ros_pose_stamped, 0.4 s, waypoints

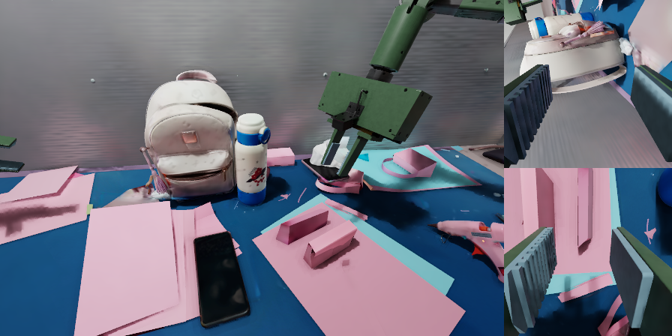R 480 -157 166, -17 28 -94, 87 50 0, 35. L 486 457 186, 25 -91 -34, 5 36 -93, 53. Base. Head 0 34. Camera 137 1 394, 82 0 -57, 0 -100 0
right_pose: {position: {x: 0.4803, y: -0.1567, z: 0.1660}, orientation: {x: -0.495, y: -0.853, z: -0.082, w: 0.146}}
right_gripper: {position: 0.0345}
left_pose: {position: {x: 0.4858, y: 0.4571, z: 0.1858}, orientation: {x: -0.051, y: 0.817, z: -0.562, w: 0.120}}
left_gripper: {position: 0.0527}
base: {forward: 0.0000, left: 0.0000, turn_left: 0.000}
head: {pan: 0.000, tilt: 0.599}

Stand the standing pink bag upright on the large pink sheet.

finished: true
